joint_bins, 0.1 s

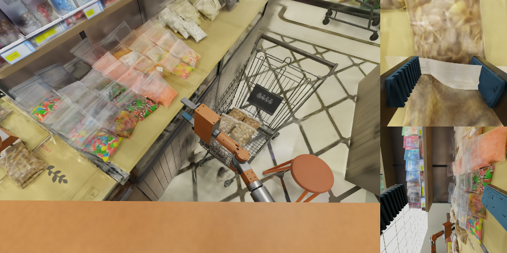R joints 105 -94 -112 -70 103 23 -12, 517 24 215, 70 71 0, 1 0 -100, 88. L joints -85 -63 71 -94 -5 72 -42, 391 818 78, 32 46 -83, 83 -56 0, 57. Torso joints 327. Base. Camera 63 0 802, 53 0 -85, 1 -100 0

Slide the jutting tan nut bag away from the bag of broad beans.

128 128 128 128 128 128 128 255 130 126 128 124 130 130 128 162 128 128 128 128
